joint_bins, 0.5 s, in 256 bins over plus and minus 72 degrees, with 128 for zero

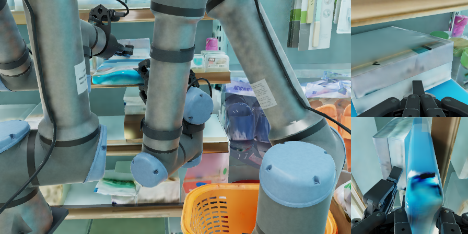R joints -19 -122 -140 82 62 89, 411 125 1105, 73 68 1, 0 1 -100, 32. L joints -69 -81 -148 24 60 12, 506 190 1151, 92 -18 -36, -19 -98 0, 0. Camera -553 -192 1367, 91 19 -36, 21 -98 0

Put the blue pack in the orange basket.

136 129 122 133 120 128 38 128 128 128 128 128 128 0
